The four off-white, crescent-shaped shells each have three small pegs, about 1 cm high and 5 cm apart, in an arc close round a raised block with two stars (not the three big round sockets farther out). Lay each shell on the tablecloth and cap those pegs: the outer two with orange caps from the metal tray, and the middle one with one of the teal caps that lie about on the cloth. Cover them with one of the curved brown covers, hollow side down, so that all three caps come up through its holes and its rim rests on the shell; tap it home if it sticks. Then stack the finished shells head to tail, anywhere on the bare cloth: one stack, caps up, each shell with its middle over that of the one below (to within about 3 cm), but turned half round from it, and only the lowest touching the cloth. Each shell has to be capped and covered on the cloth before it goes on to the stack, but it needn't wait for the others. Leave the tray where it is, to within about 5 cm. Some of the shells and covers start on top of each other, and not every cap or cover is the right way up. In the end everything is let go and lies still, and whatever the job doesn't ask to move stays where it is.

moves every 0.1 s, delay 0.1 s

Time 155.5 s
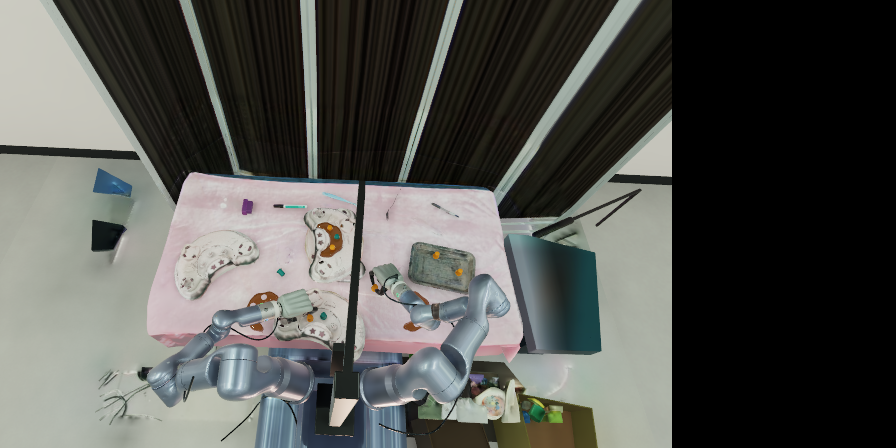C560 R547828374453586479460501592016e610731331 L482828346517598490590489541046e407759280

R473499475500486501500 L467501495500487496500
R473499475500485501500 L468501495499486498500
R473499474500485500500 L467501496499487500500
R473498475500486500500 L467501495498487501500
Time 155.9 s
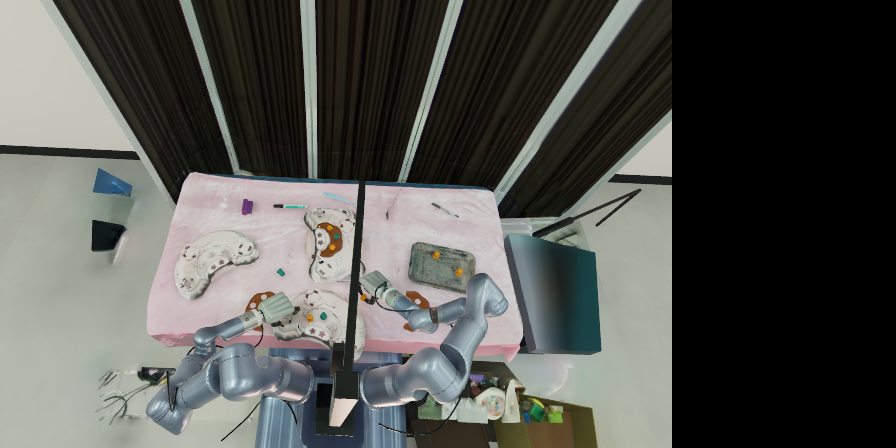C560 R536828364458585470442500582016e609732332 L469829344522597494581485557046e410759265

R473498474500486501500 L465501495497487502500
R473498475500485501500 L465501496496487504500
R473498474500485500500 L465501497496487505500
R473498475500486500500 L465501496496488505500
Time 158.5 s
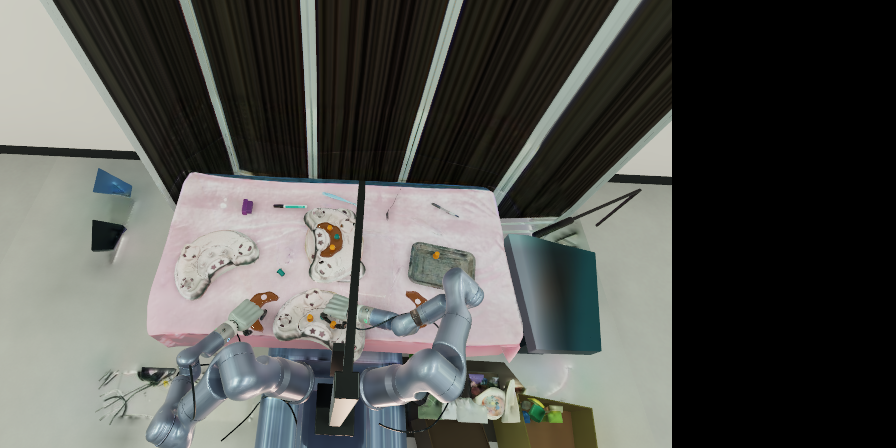C560 R511831341475585454412500547016e597737338 L442840341514599491558499582046e414757254

R500503500 L501508499
R500503500 L501507499
R500504500 L500504500500500500466
R500505500 L500501500500500500466
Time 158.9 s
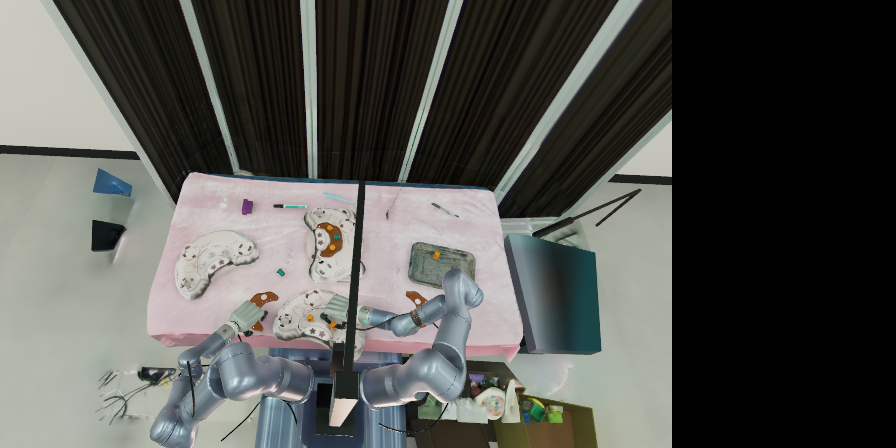C560 R511832341475585454412500547016e597738338 L442843341514599491558499582039e416759255

R500503500 L500500500500500500487
L500501499500500500488
L500501499500500500488
hold
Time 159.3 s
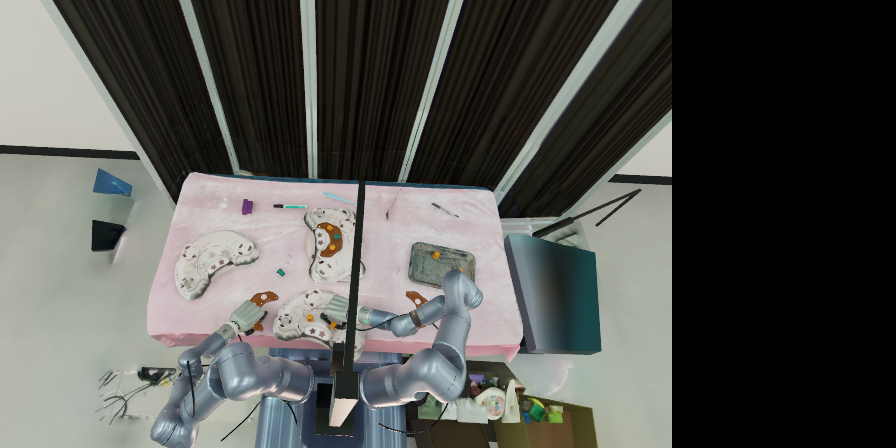C560 R511833341475585454412500547016e597739338 L442843341514599491557499582032e416759255

hold
R500502500
R500503500
R501502500500499500518
R500501499500499500518
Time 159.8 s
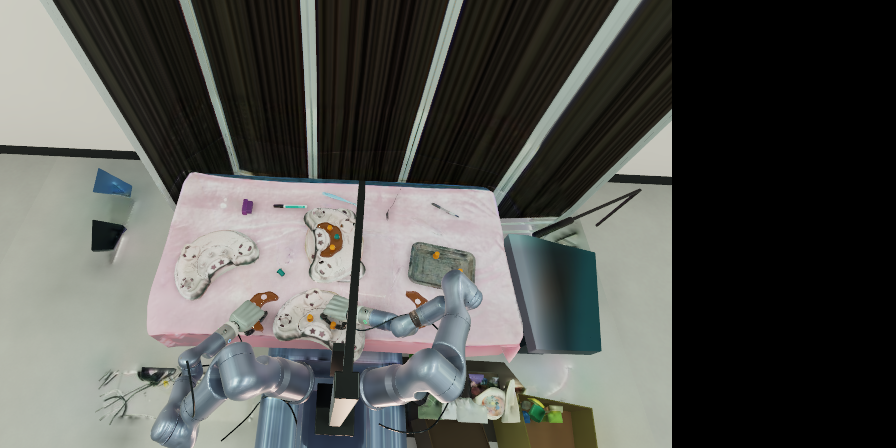C560 R511834341475585454411500546017e597739338 L442843341515599491557499582032e416759255

R501489500500500500509 L500486500
R502477501501501500500 L499472500
R509479503505503499500 L502468501500504501490
R515487503508504498500 L506470500500507501490
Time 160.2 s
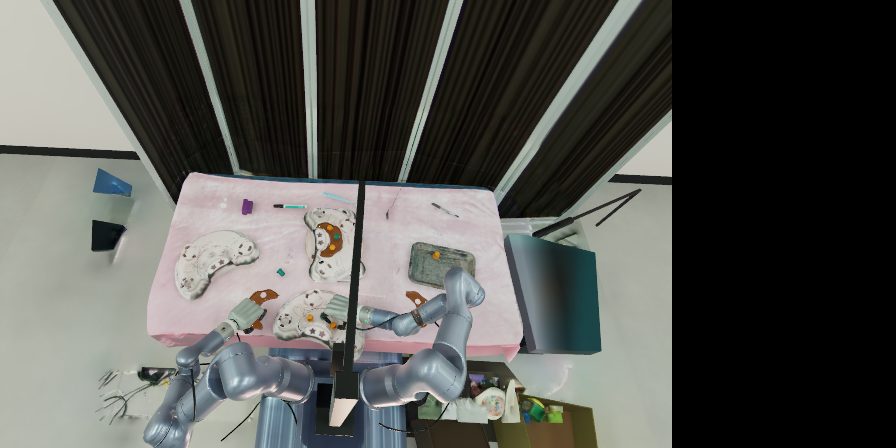C560 R512829341476586455412499547025e598736338 L443836341515598490558499581032e413755254

R524496502511507496530 L513477502500514501490
R529499503514509496530 L517485503500518500490
R531501501514510496514 L519490503501519500490
R531500501514509497500 L519493503501518500490
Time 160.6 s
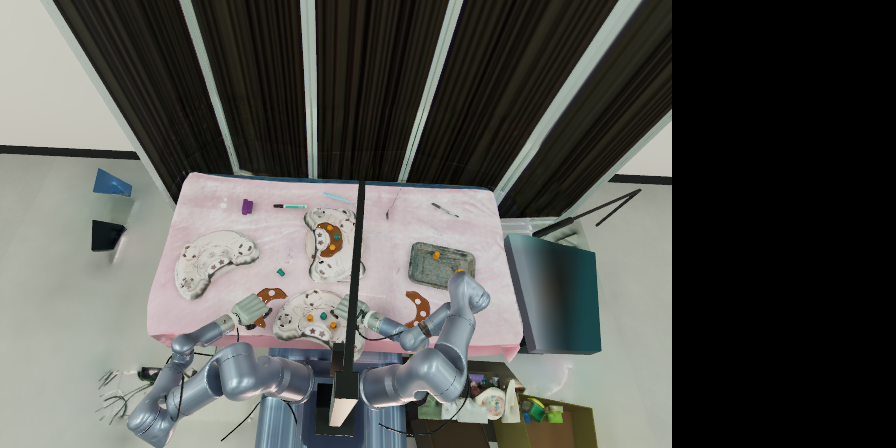C560 R522827342478594474416495554050e601740335 L448828341512598487573500568032e405748260

R530500501514509497500 L519495503500519500490
R531501501515510496500 L519496503500519500490
R531501501514510495500 L520497503500519500490
R532501502514509493500 L520497502500519500490
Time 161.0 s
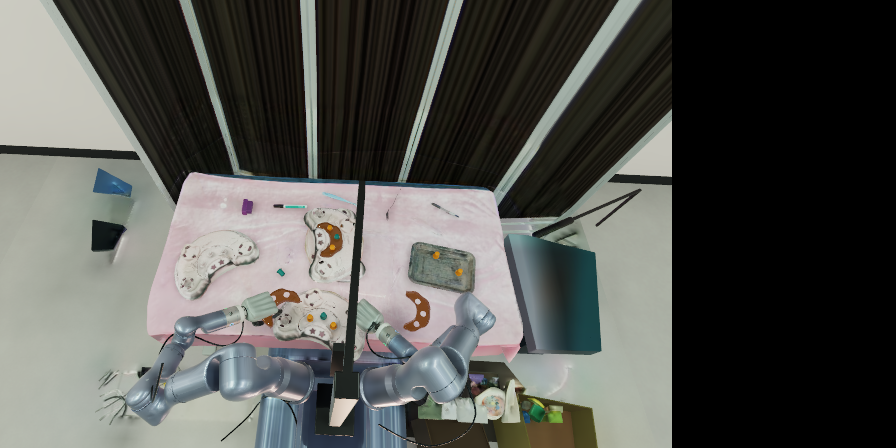C560 R536828343483599498422488562051e607752325 L455826342508598485588500547032e401748272

R533501503513509492500 L519497502500520500490
R533501502512509492500 L519497502500520500490
R533501503512509490500 L520497502501519500490
R533501502511508489500 L521497502501519499490
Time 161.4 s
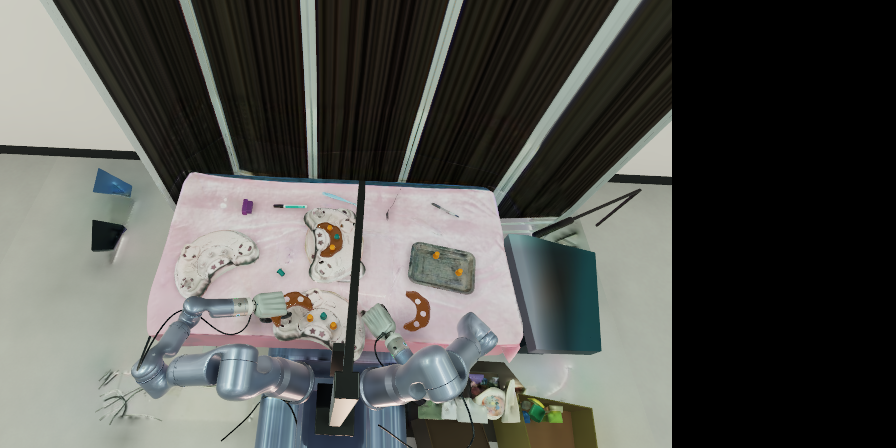C560 R549828344498598518429486569051e610761314 L462825342504598483598500522032e400749287

R532501502509508489500 L521497502500519499490
R533501503509509487500 L521496502500519499490
R532501503508509486500 L521496502500519500490
R532501502507509486500 L521497501500519500490
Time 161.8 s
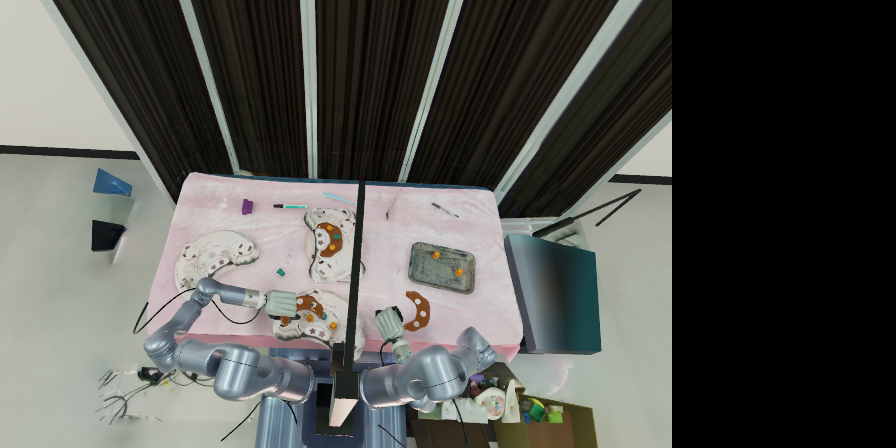C560 R563829345519593530435489575051e610767306 L470825343500599483600500496032e403750302

R532501503506509486500 L521497502500520499490
R532502503506509486500 L521497501500520499490
R532502503506509485500 L522496501500519500490
R530501503505509486500 L519497500500517500490
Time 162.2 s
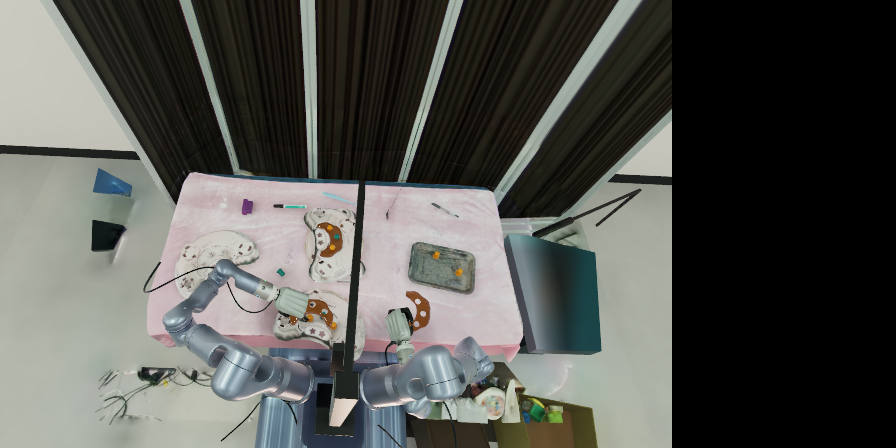C560 R576829346542584534442496581051e608771300 L478824344495599484595499469032e411750317

R519500502503506492500 L513498500500512500490
R515503501503504494500e501504485 L510500500500509500490
R515506501503504493500e500505482 L510501500500509500490
R514506501502504493500 L510501500500509500490
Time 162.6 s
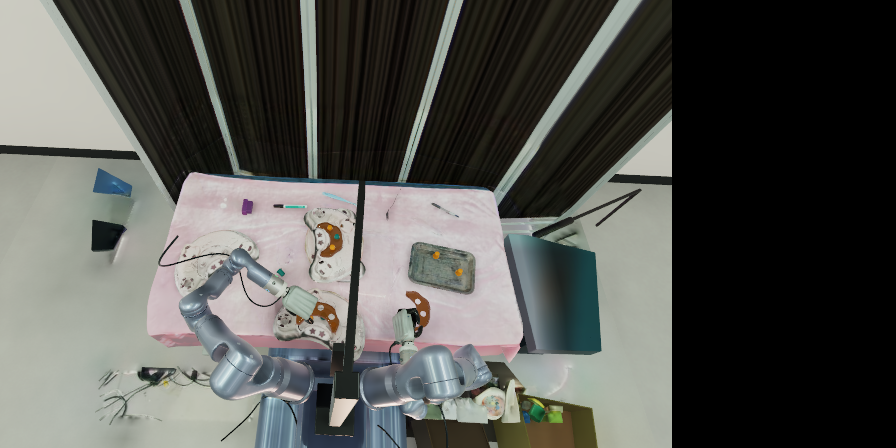C560 R584830346555576535448499586051e607773295 L483824344493599485589500454032e418750326

R507503501501503496500 L506500500500506500490
R503505500 L503503499
R502507500 L502505499
R502508500 L502505499
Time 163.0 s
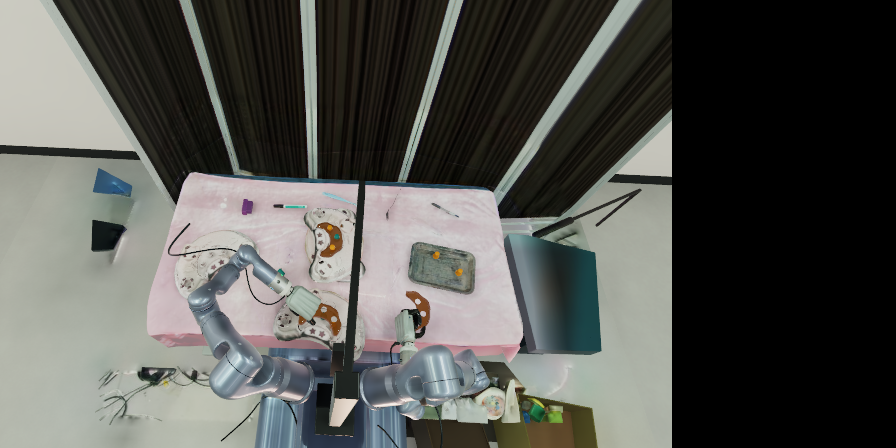C560 R587832346560573534451500587051e606775292 L484825344491599485586500448032e422751329

R502507501e499502492 L502504500
R502507500e499502491 L502504500
R502507500 L502504500500502499490
R501504501 L502503500
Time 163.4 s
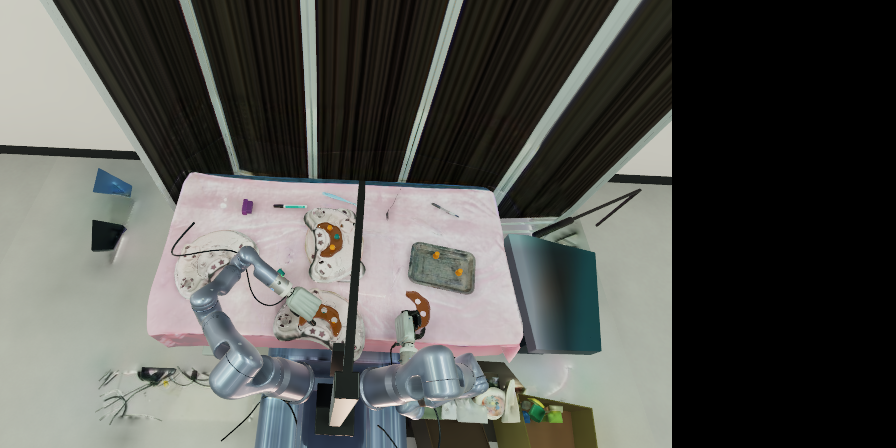C560 R587836346560573534451500587051e605776290 L485827344492599485585500448032e423752330

L502500499
hold
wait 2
R500505500 L500501499
R500510501 L498502498499501499490
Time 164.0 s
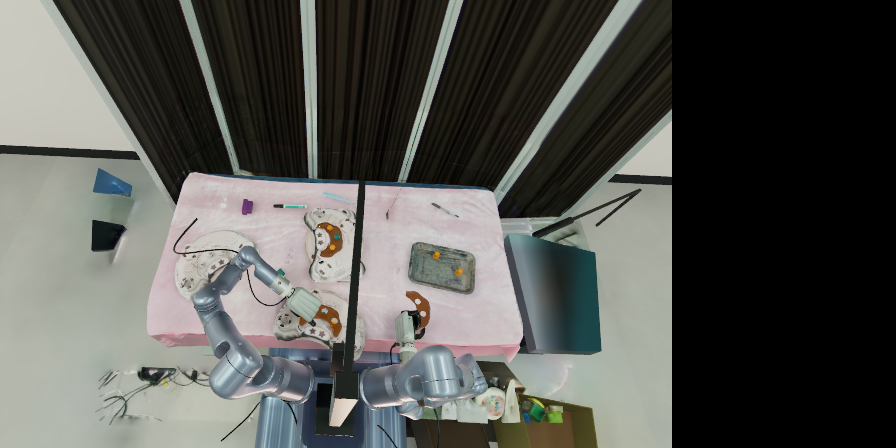C560 R587836347560572534451500587051e605776290 L485828344492599485585499447032e425753330

R500512500 L498505498
R500510500 L500507499
R500506500 L501505499
R501505500 L501504499
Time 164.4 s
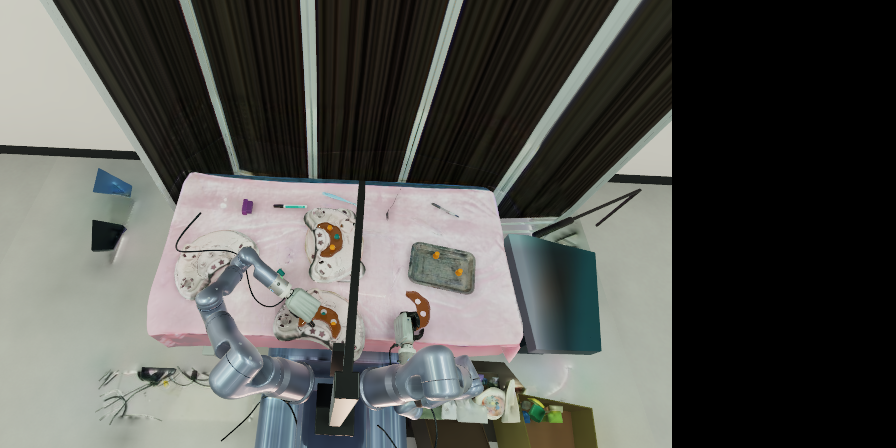C560 R587840347560572534451500587051e602778289 L484830344493599484585498447032e426754330

R501507499 L501505500
R501508499e496503491 L501506500
R500505500e498502491 L501504500
R500501500501500500468 L500503498
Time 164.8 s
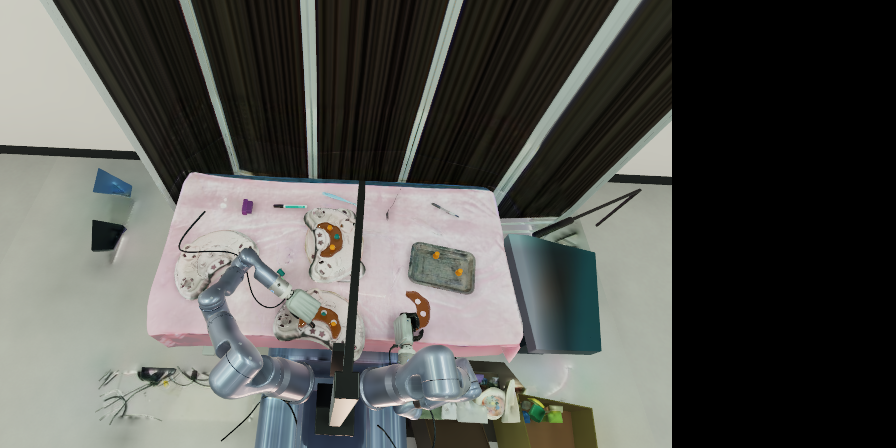C560 R587843347560572533451500587051e601779288 L484832344493599484585498447032e428755331

R499500500501500500468 L499504497
R500500500500500500486 L500503498500500500518
R500500500500500500486 L500501500500499500518
R500500500500500500486 L500501501500499500509
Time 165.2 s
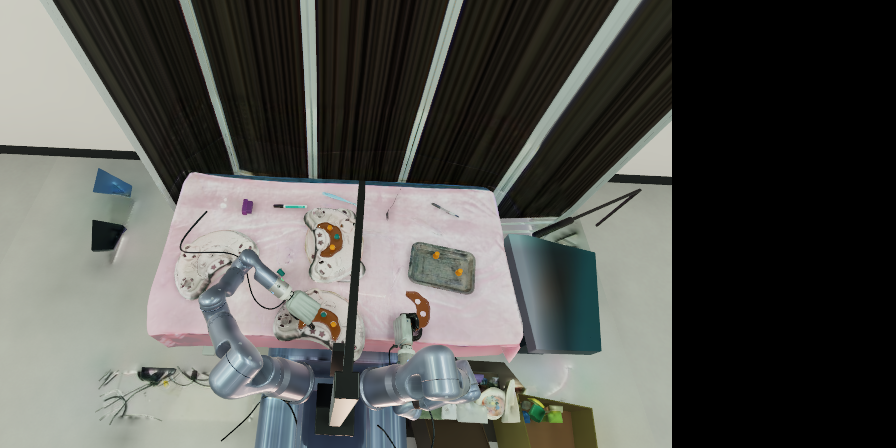C560 R587843347560572534451500587041e601779286 L484833343493598484584498446035e428755330

L500500500500500500505
L501500500
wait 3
R499490500499500503490 L501491500502504499500
R499480501498501506490 L502483500504508497500
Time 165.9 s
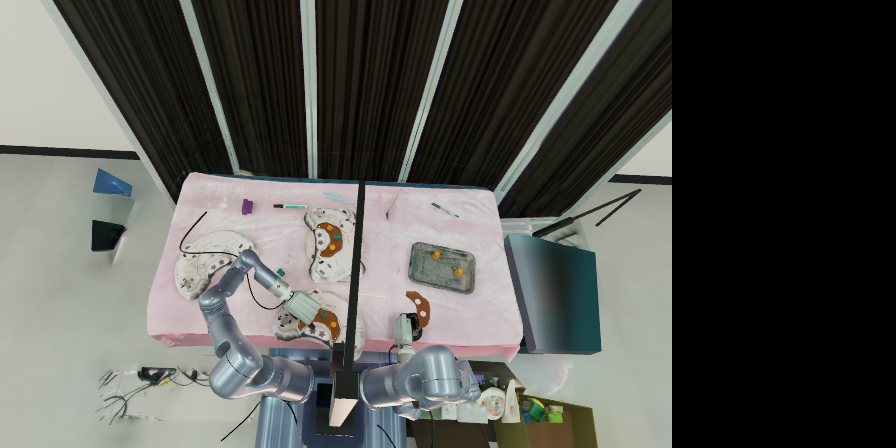C560 R587843347560573533451500587041e602778287 L484832343493599485584498446039e428755331

R499478503498503512490 L501485500506513496500
R497481503496504517490 L501491499507515495500
R497484502495504518490 L501494498507516495500
R497486502496503518490 L502496498507516496500
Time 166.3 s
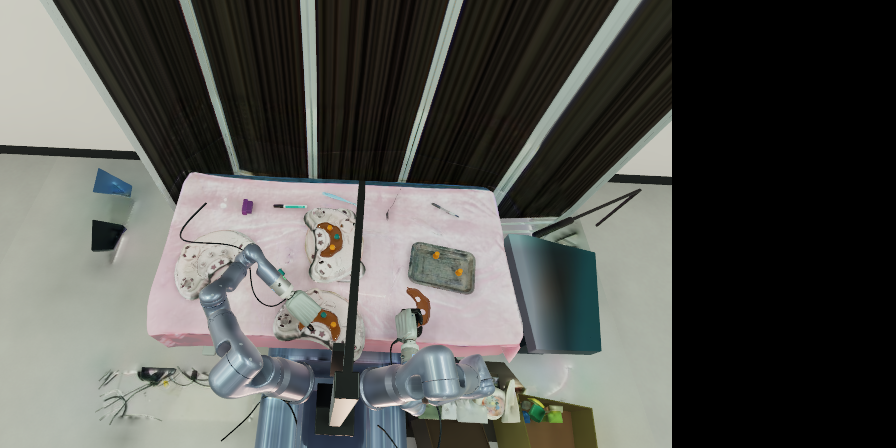C560 R586835347546584528455495589041e610772289 L485827343498600495572498431039e429752333

R497488502496503518490 L503496498507516496500
R497488503496503518490 L502497498507516495500
R497488503496503518490 L501497497506516495540
R497489502496503517490 L501497497506516496540
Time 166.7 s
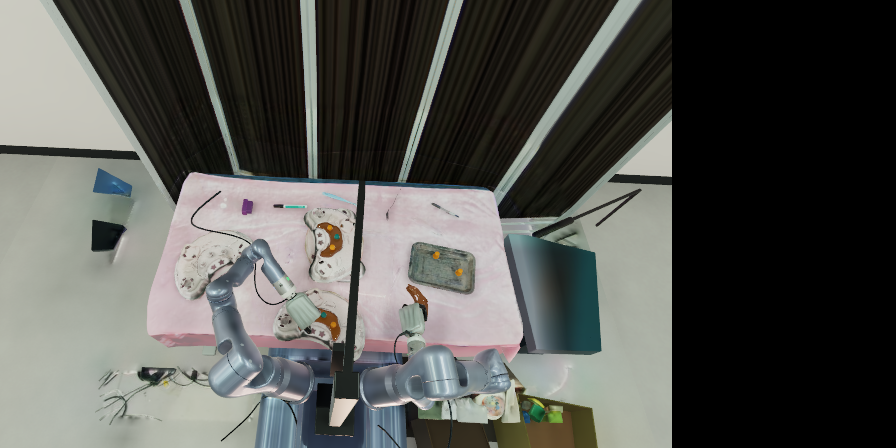C560 R584830348522595522462488592041e618764291 L487826342506600506554502416049e433751336

R497489502496503517490 L502498497507516496540
R496490502497503518490 L502498497507516495526
R496491503497503517490 L502497497507516495513
R496492502496503517490 L501498497507516496505
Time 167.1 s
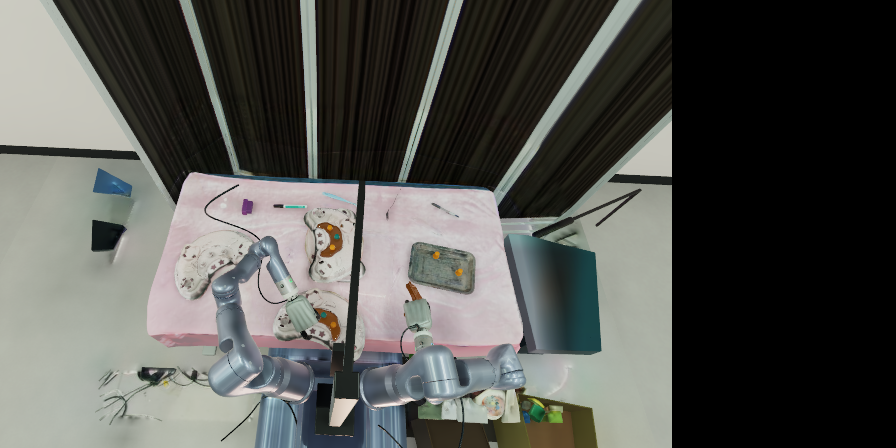C560 R582826349496599517471483594041e623755292 L488825341516598514533508406096e437749339

R495492502497503518490 L501498498507517496500
R496493502497503517490 L500498499507516496500
R495493503497504516490 L501498498507516496500
R494494503498504517490 L501498498507516496500
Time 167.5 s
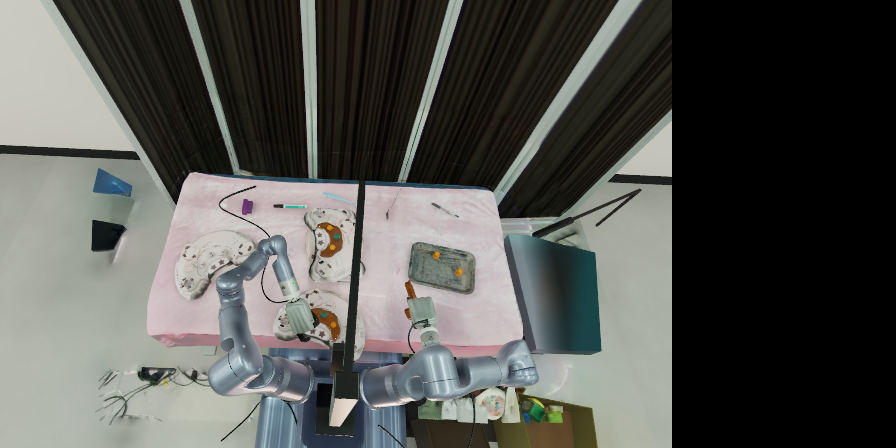C560 R579823350470594514482480596041e627747293 L489824340527594519510516402097e439748340

R493496502498505517490 L501499499507515496500
R495497502498505516490 L500501499506513496500
R495498502498506517490 L499506500504508498500
R495499502498505516490 L499510501503504499500
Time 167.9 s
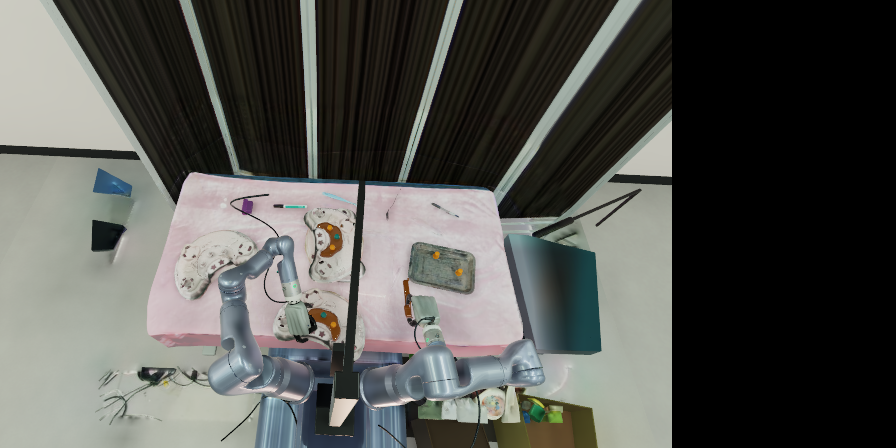C560 R576821351447583515495480598041e629744292 L490824339537590520492525403097e440746341

R494499501499506516490 L500507500
R494499501499507516490 L499502500
R493501501499507517490
R492501502500507517490
